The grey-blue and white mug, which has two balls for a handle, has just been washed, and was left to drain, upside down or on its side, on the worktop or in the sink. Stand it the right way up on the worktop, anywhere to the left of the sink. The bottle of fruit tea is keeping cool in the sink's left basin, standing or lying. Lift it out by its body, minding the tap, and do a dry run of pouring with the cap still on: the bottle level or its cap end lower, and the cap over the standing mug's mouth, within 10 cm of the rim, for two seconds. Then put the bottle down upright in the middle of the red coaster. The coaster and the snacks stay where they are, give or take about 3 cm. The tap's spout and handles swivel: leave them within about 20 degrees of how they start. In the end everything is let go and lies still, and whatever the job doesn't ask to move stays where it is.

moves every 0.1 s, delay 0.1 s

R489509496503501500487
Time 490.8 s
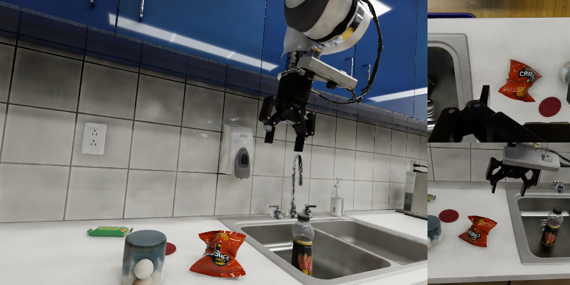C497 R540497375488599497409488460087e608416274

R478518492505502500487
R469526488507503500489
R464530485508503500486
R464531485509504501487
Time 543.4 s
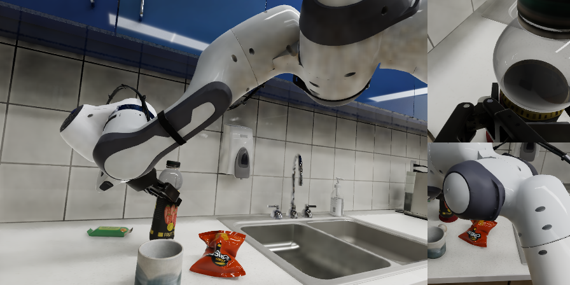C497 R473540414549556567580501440068e544458329

R497506508505501496490
R497506507505500495490
R497506507505500495490
R497504506505501496490
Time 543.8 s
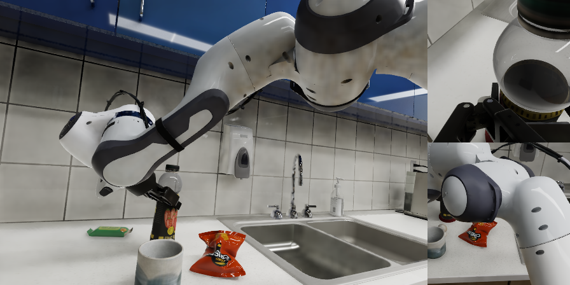C497 R473543415550555567581499441068e543460329

R497501506505501497490
R497499506505501497490
R498497506505501497490
R498497505505501497490
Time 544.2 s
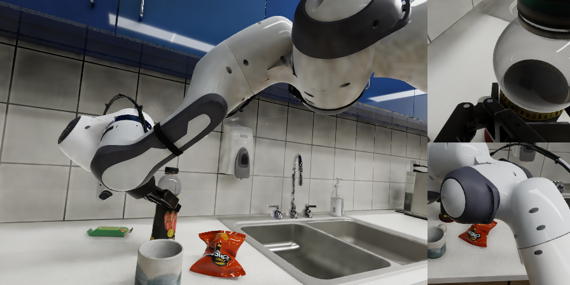C497 R473544415550555567581499441068e542462329

R498497505505501497490
R497499503504501498490
R497500502503501499490
R499500502
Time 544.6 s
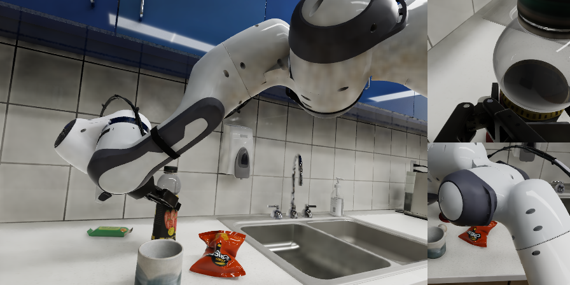C497 R472543416552551569580499440068e541464329

R500500501
hold
hold
hold
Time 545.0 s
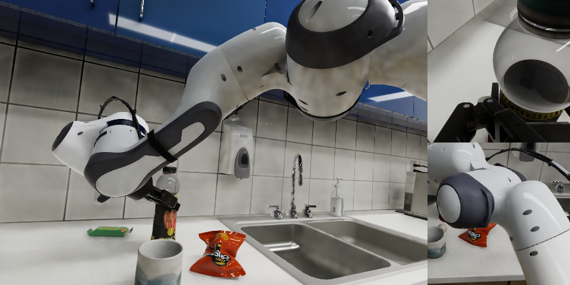C497 R472543416552550569580499440068e540465329

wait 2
R499502500
R498505501
R497506502
R496509502
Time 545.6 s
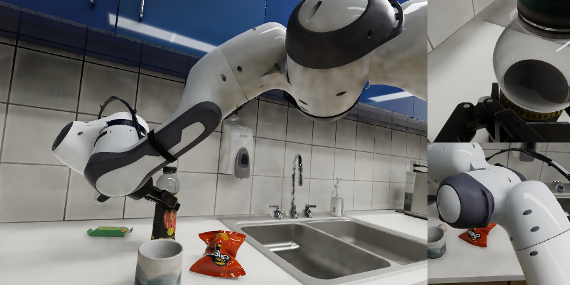C497 R472543416552550569580499440068e540465329

R496511502
R496510502
R497508502
R497504502
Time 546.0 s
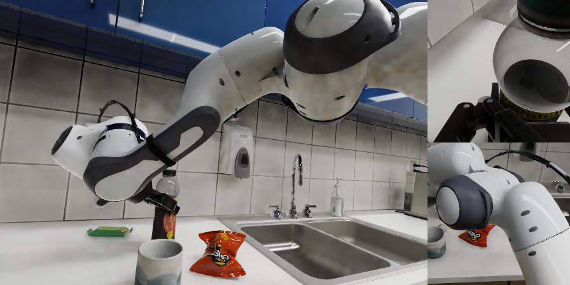C497 R472545416553550568580499440068e539467329

R497504502
R497504502
R497504502
R497504502
R497504502
R497504502
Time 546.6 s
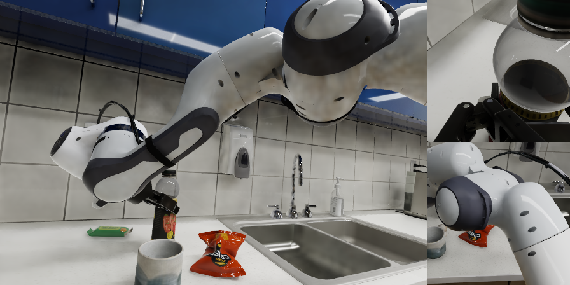C497 R472545416553550569580499439068e539467329

R497504502
R498504502
R498503501
R498503501
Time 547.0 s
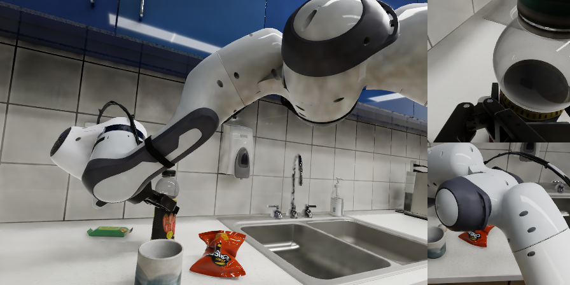C497 R472546416553550569580499439068e539467329

R498503501500499501519
R498503501500499501519
R498503501500499501519
R500502500499499500513
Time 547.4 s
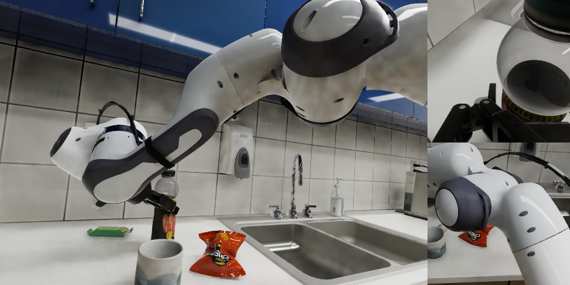C497 R471546417552550569580500440083e539468329

hold
R501497499
R501497499
R501497499
R502498499
R502498499
R502498499
R502498499
R495490488
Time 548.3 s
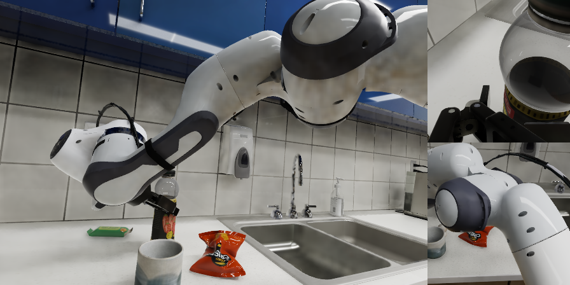C497 R471547417552550569580500440087e539468329

R488482477500501499500
R482474467
R479469459
R479463458499503499500
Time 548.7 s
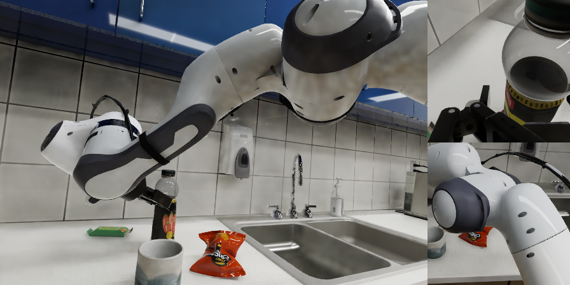C497 R466541411551550571581501442087e537467326

R481459460498503499500
R482453464498503499500
R483450466498503499500
R490465475498503500500
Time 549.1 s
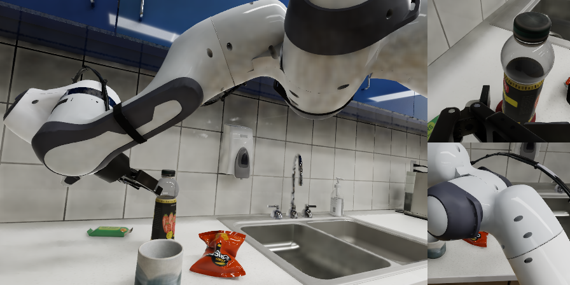C497 R458526401551549571581500442087e535465320

R496482484498504500500
R502497491498504500500
R505504495498504499500
R505507496497503499500
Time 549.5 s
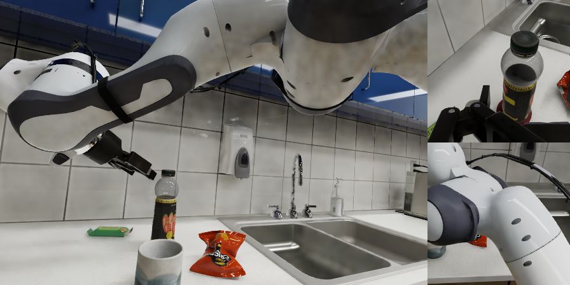C497 R456520398551549571581501442087e534465317

R504507496497503499500
R502506497498502499500
R501504499
R500502499
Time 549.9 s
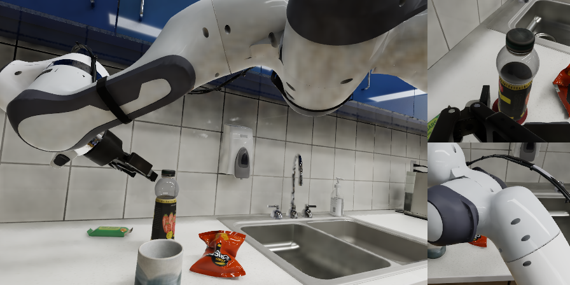C497 R458522398553550569580499440087e534465317

hold
R499499498
R499498499
hold
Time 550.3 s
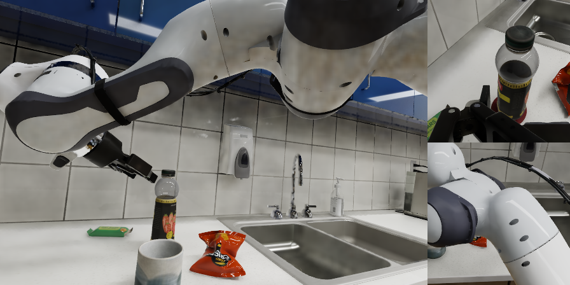C497 R457522397553550568580499440087e533466317

hold
hold
hold
hold
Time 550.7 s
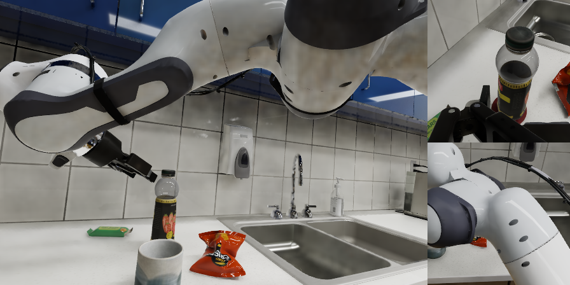C497 R457522397553550569580499440087e533466317

hold
hold
hold
hold
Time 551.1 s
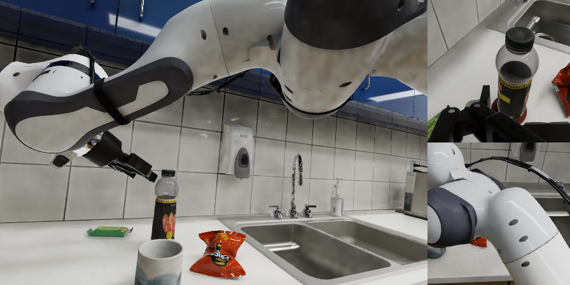C497 R457522397553550569580499440087e533466317

hold
hold
hold
hold
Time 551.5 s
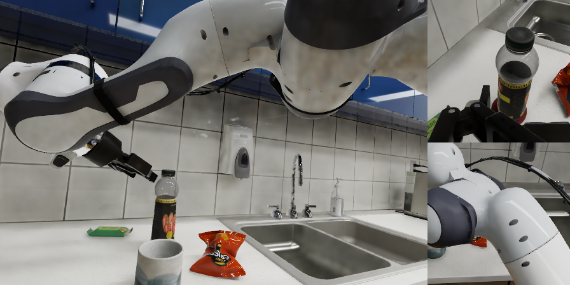C497 R457522397553550569580499440087e533466317

hold
hold
hold
hold
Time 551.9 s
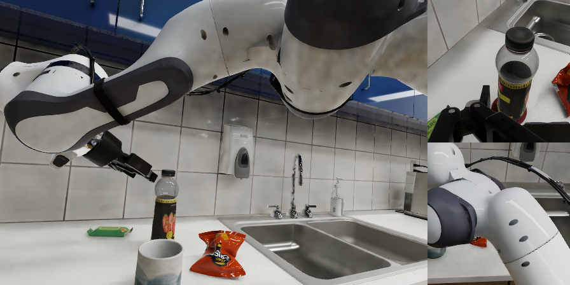C497 R457522397553550569580499440087e533466317

done
